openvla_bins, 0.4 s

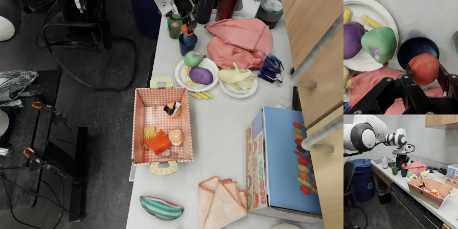R 61 -332 856, 15 39 91, -39 -82 42, 40. Camera 749, 2 -46 -89

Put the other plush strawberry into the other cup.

128 136 144 128 128 128 4
